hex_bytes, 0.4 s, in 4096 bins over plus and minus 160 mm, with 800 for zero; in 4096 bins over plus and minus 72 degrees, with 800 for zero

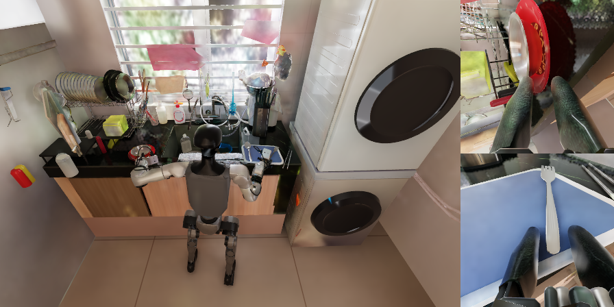R 246 865 1053, 48 33 82, 86 0 -50, 26. L -551 837 1018, -36 43 83, 17 90 -40, 18. Camera 886, 0 61 79, 100 0 0

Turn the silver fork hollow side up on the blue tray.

8077FE7FA7F580C7FBFFF8008008007FE7FD801C59
